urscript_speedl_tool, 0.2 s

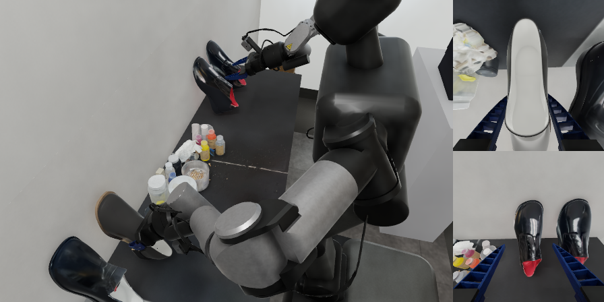R 23 696 1144, -85 47 25, 29 0 96, 102. L -255 800 461, -67 72 20, -29 -1 -96, 71. Camera 922, 0 71 70, 100 0 0

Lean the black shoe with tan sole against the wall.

speedl(in_tool([0.000, 0.000, 0.000, 0.00, 0.00, 0.00]), a=5) # right
rq_move(0) # right
speedl(in_tool([0.004, 0.002, 0.011, 0.00, 0.00, -0.02]), a=5) # left
rq_move(180) # left
